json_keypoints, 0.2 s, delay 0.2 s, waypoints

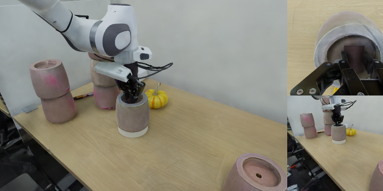R 555 45 154, 7 -1 -100, 0 100 -1, 31. Camera 76 -368 556, 69 50 -52, 59 -81 0
{"arm": {"points": [546.7, 45.6, 274.1, 554.8, 19.1, 154.6, 555.0, 70.6, 154.3]}}

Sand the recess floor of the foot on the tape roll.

{"arm": {"points": [540.0, 17.5, 267.1, 548.9, 7.7, 147.4, 548.9, 28.0, 147.5]}}
